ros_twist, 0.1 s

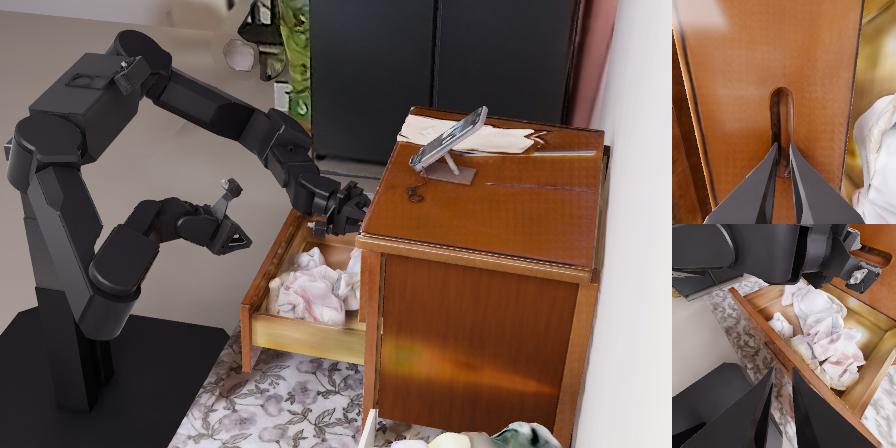R 442 -73 327, 54 59 -60, 74 -67 2, 19. L 700 13 351, 96 -25 -14, -14 2 -99, 14. Base. Camera 1027 -1735 1509, -20 81 -55, 97 23 0

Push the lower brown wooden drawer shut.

right_twist: {linear: {x: 0.024, y: 0.012, z: -0.012}, angular: {x: 0.14, y: -0.37, z: -0.03}}
right_gripper: {position: 0.014}
left_twist: {linear: {x: 0.033, y: 0.006, z: -0.001}, angular: {x: 0.01, y: 0.01, z: 0.03}}
left_gripper: {position: 0.025}
cmd_vel: {linear: {x: 0.000, y: 0.000}, angular: {z: 0.00}}
